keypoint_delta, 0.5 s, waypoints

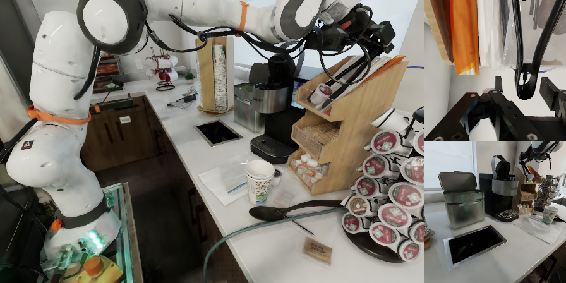R 457 69 602, 82 57 10, -14 2 99, 46. Camera 496, -3 48 87, 100 6 0

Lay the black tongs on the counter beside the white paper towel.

R505498501499503509500500500
